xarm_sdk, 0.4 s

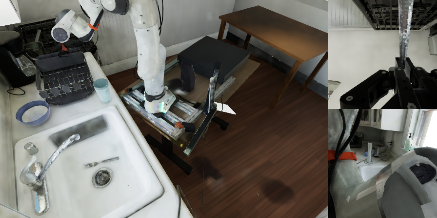R 119 -695 294, -38 -86 -34, 92 -39 -3, 10. Camera 596 597 864, -51 -44 -74, -66 75 0
arm.set_servo_cartesian([119.1, -694.7, 293.5, -175.1, 69.9, 71.5])
arm.set_gripper_position(96)

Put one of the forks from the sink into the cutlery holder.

arm.set_servo_cartesian([125.0, -705.2, 235.6, -180.4, 70.1, 66.9])
arm.set_gripper_position(0)
